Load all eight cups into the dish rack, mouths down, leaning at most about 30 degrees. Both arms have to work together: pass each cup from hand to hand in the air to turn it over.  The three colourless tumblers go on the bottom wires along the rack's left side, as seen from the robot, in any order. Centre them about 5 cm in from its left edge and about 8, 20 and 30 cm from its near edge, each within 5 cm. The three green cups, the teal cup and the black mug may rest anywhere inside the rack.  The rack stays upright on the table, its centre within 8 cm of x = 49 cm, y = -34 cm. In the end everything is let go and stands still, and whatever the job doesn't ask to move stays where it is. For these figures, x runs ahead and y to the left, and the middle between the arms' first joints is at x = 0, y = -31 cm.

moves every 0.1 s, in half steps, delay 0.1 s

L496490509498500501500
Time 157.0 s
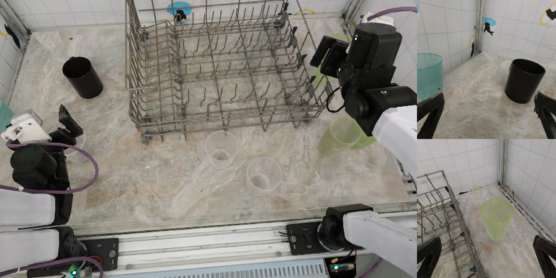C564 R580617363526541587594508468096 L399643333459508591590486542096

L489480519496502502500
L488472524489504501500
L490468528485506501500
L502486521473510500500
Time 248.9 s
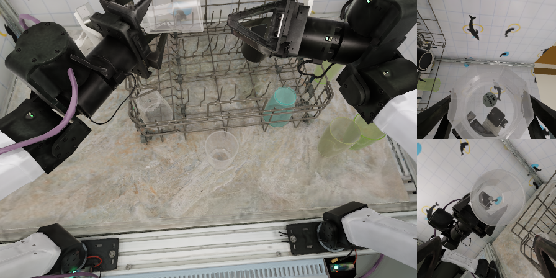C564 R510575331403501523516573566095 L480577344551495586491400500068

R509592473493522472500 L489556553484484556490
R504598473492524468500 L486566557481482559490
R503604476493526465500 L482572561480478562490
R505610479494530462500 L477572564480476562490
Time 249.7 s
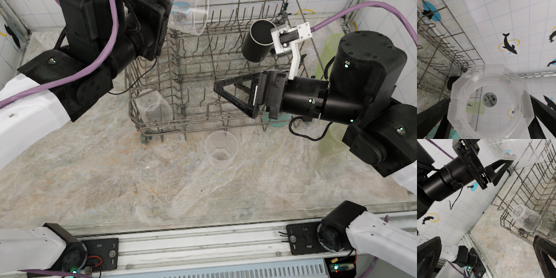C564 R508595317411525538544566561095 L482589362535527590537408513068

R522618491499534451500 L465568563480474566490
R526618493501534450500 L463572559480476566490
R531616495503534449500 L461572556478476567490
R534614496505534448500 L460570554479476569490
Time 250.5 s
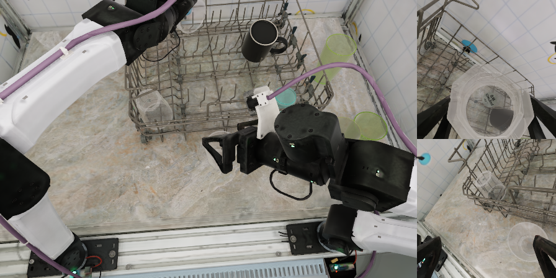C564 R507619307434553554575540553095 L480603384502546589573439530068

R543612500508534451500 L445572533477476573490
R545608500509534452500 L442570532477474573490
R547598500511532456500 L439568527476476571490
R548590502512530458500 L438566519475476569490
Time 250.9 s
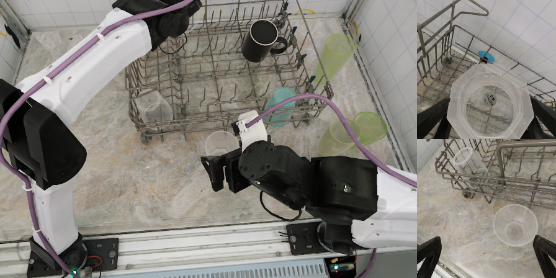C564 R508633304450562561585523547095 L478610392483549586583461539068

R548568507511526465500 L442554505478480558490
R547560508511522469500 L440546502480480553490
R548554509510520472500 L438540498480482549490
R546556506510518470500 L440536502483482545490
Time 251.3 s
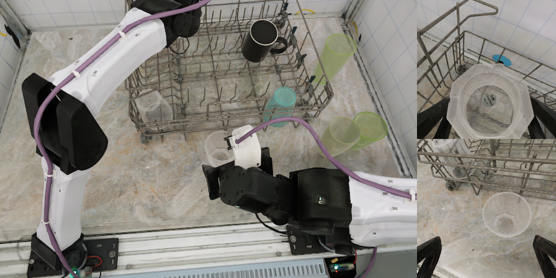C564 R510639303460564566590514541095 L475616396471548582587478544068

R544550507508514471500 L445536497483484540490
R542544508507512474500 L447536493483484536490
R543538509508512476500 L451534492483486533490
R542540508508510476500 L451532492483486533490
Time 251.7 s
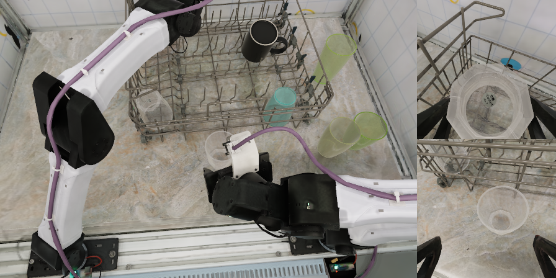C564 R510642302465564568592511538095 L472618398464547581587485547068

R541542506509510473500 L449532493483486533490
R543540505509510473500 L450534494482484532490
R542536508508508476500 L452534491483486529490
R543530509507508478500 L458530488484488526490
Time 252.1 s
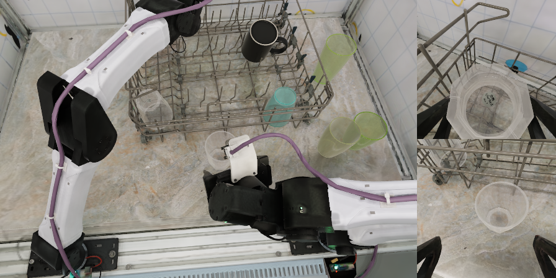C564 R510644301467565569593508537095 L470619399461547579587490549068

R541528510507508478500 L462526483484488526490
R539526511507508478500 L464526483486488525490
R539526511507506478500 L464526483485488523490
R539526509507506478500 L466528482485490523490
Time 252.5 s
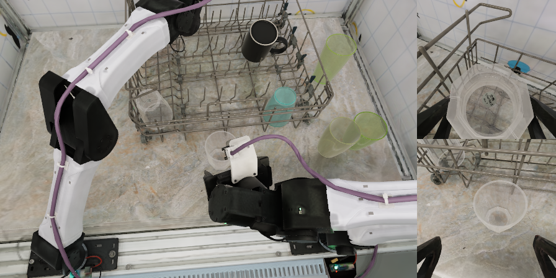C564 R511644302469565570593507536095 L469619399459546579586492550068

R534522509506506481500 L469526484486490521490
R523514506504504487500 L476520488489492517490
R513508504503502492500 L481516489492496511490
R507504501 L490506494496498505490
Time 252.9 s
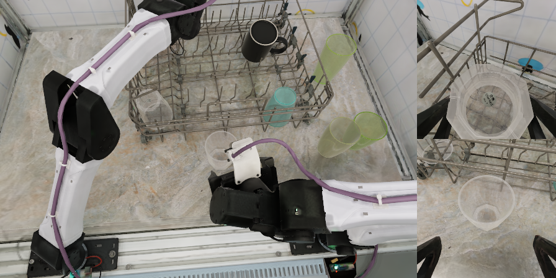C564 R515647303475565572594498534095 L465623398452547575585502553068

L495498496
L498496496
L501496497
L501494497
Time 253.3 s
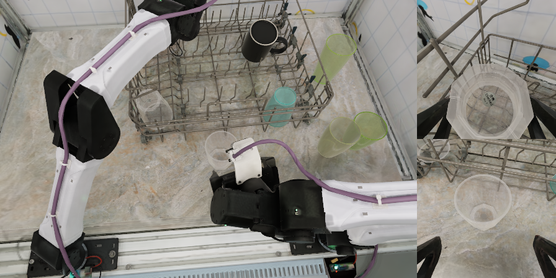C564 R516647303476565572594497534095 L465623397452547574585503553068

L501494497
L501496497
L501496497
L502492499
L502488499
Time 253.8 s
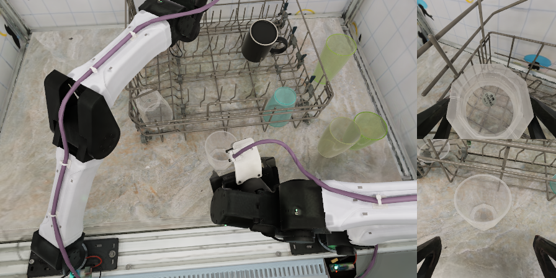C564 R516647303476565572594497534095 L464624397451547573585505553068

L502486499
L502486499
L502488499
L502488499
L502488499
L503490501
L503492501
L503498501
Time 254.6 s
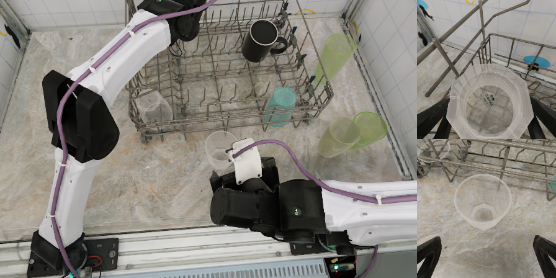C564 R516647303476565572594497534095 L464623397451547574585504553068

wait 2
R490520516 L487514500500500509490
R481542532 L471530497498498517490
R472554546 L465546502494498519490
R462548553499496507500 L463546512492496515490
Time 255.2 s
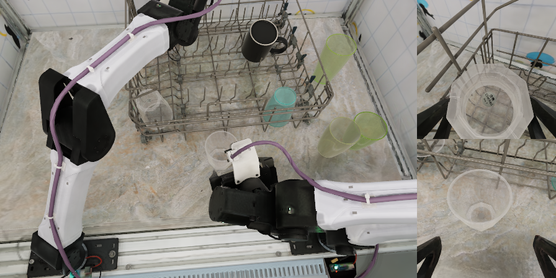C564 R517654306481566572595493532095 L462628395450548573585509553068

R452526556499494512500 L471548517491496509490
R447510559500492513500 L480560517488496504490
R447498554500492513500 L492578515485498501490
R450492546502490513500 L496596518484498499490
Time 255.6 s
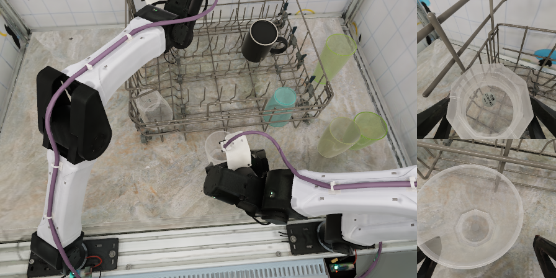C564 R514661315482567572595493530095 L460629396449548572584509553068

R454492537502490513500 L499600516483498498490
R458490533502492513500 L503596514484498499490
R463486524502492513466 L504576512487500500517
R466484517502494513466 L505560509489500501517
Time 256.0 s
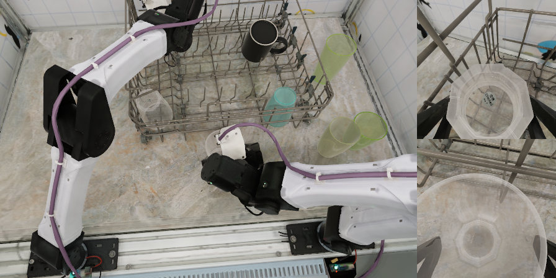C564 R512663318480567571595494532080 L460637398450552569584510553069

R471480513503494510482 L504552507491500500514
R472480512503496510486 L504552507489500501500
R475480513503496510486 L504554507489500501500
R475480513501496511486 L504554507489500501500
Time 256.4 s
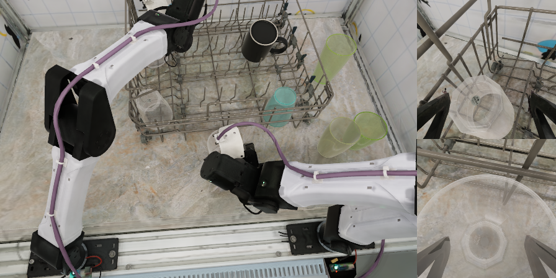C564 R511663319479567571594494533077 L460636398450551570584508554083

R481468489501498511490 L505546493487500505500
R488456463503498510490 L508530480485500506500
R494428449504500507490 L517488467488500504500
R506402445503504505490 L525464456490500503500
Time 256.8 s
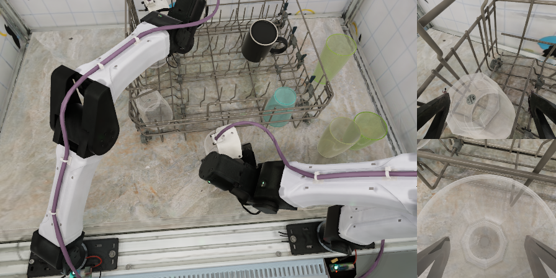C564 R508660314474568569593497538077 L460638398449553568583510554083

R516386465503510510490 L544454446495502496512
R527390475499514512490 L561454435497504490512
R536404483493516513490 L564446427501506479507
R537410488489516517490 L557422423507506470500
